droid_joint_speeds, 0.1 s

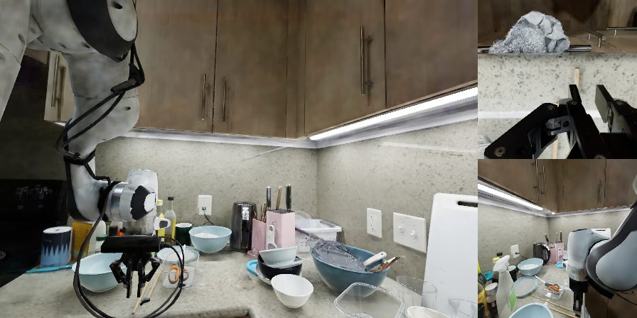R joints 1 8 20 -144 -5 153 -6, 434 180 54, 0 1 -100, -54 84 1, 23. Camera -26 -315 405, 92 38 6, 38 -93 4

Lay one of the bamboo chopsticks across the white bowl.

[0.04, 0.16, -0.07, 0.00, -0.14, 0.14, 0.10, 0.74]
